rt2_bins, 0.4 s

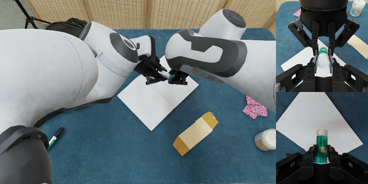R 492 -108 135, -3 31 -95, -100 -7 1, 24. L 490 -68 161, 5 -71 -71, -100 -7 0, 24. Camera 131 3 834, 39 2 -92, 6 -100 0

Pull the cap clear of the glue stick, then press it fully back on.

0 128 128 128 128 128 128 255 128 127 127 128 128 128 103
